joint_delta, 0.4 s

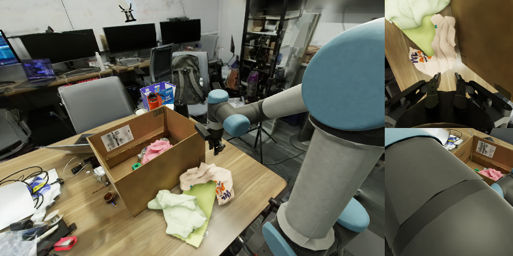R joints -213 -86 126 -134 -90 -94, 448 -131 193, 6 -4 -100, 87 -48 7, 34. Camera 170 406 765, 48 -65 -59, -83 -56 -5

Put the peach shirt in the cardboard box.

R460535611398496578501
